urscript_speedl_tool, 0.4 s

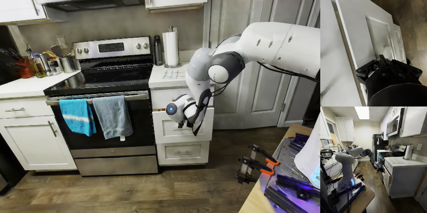R 129 623 981, 29 68 68, -25 73 -63, 1. Camera 321, -3 44 90, 100 7 0

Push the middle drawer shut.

speedl(in_tool([-0.015, -0.031, 0.032, 0.00, 0.01, -0.01]), a=5)
rq_move(251)
